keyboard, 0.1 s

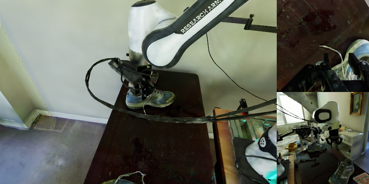R 12 456 488, 0 100 1, -65 -1 76, 40. Camera 642, 0 67 74, 100 0 0

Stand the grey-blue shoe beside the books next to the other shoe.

> a3 f5 w18 e7 x1
